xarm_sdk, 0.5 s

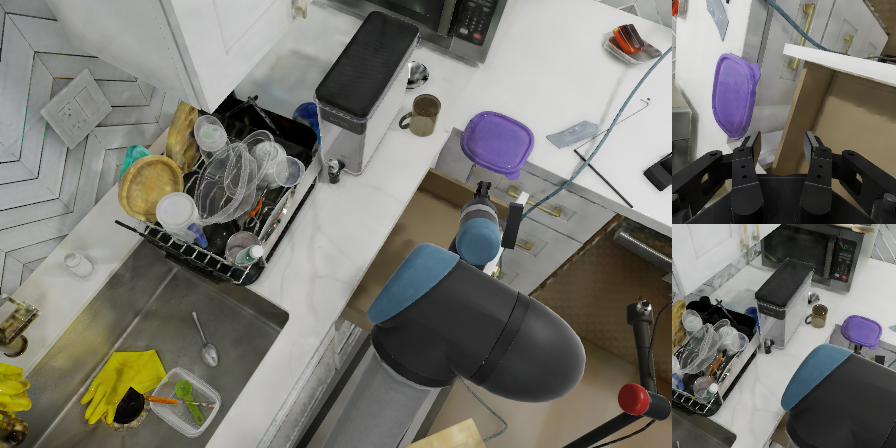R 563 -472 50, 54 -49 -69, -61 33 -72, 44. Camera 162 31 1048, 42 -15 -90, -35 -94 0
arm.set_servo_cartesian([562.8, -471.5, 49.7, -133.9, -7.0, -125.7])
arm.set_gripper_position(440)

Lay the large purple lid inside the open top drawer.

arm.set_servo_cartesian([605.6, -479.5, 60.5, -125.0, 0.2, -141.7])
arm.set_gripper_position(439)
